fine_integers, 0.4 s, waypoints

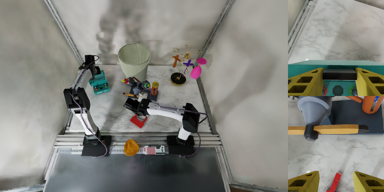R 233 -3 159, 65 0 -76, -16 -98 -14, 39. L 512 376 182, 60 23 -76, 36 -93 0, 36. Camera -172 -11 952, 51 -2 -86, 0 -100 2
23321,-329,15891,-28590,3116,-10515,3898,51235,37649,18205,-27897,-5184,-10221,3605

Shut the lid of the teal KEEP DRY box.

20491,2521,12196,-29851,5920,-5537,4016,47391,35373,15087,-28562,-5217,-8920,3450
